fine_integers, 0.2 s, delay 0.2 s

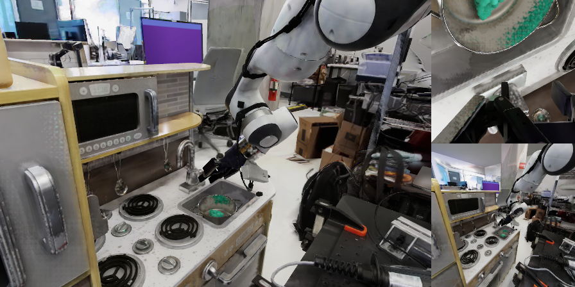R 743 -172 66, 62 34 -71, 1 90 44, 54. Camera 231 396 492, 60 -71 -36, -75 -66 4
74256,-17197,6633,2082,24261,5539,5371

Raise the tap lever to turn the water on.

77719,-19965,8700,1080,21485,4329,5348
